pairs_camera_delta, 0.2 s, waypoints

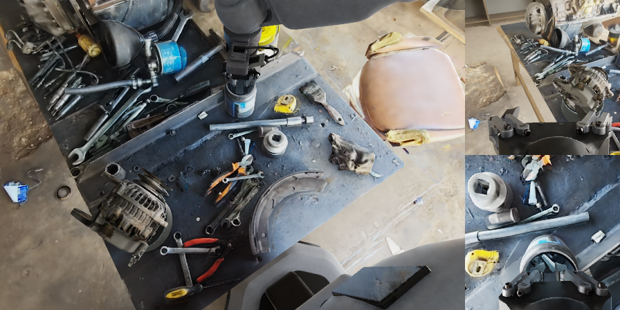R 19 -166 804, -1 36 93, -100 -7 2, 18. L -323 277 417, -16 -56 81, 98 -18 8, 90. Camera 766, 1 -36 -93

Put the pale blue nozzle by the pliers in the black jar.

R: position x=+0 y=-7 z=-16 rotation rx=+0.0 ry=+0.0 rz=+0.1 grip=-1
